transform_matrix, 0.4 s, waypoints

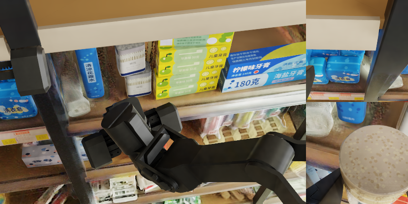R 364 44 57, 79 21 -58, 28 -96 3, 43. L 354 230 286, 78 0 -63, 1 -100 1, 85. Camera -33 45 731, 54 -8 -84, -15 -99 0
right matrix: 0.551 0.282 0.786 0.364 0.184 -0.959 0.215 0.044 0.814 0.026 -0.580 0.057; gripper: 0.043
left matrix: 0.632 0.012 0.775 0.354 0.014 -1.000 0.004 0.230 0.775 0.008 -0.632 0.286; gripper: 0.085

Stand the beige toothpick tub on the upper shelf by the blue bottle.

right matrix: 0.565 0.225 0.794 0.418 0.146 -0.974 0.173 0.060 0.812 0.018 -0.583 0.054; gripper: 0.036
left matrix: 0.630 0.012 0.776 0.354 0.014 -1.000 0.004 0.230 0.776 0.008 -0.630 0.286
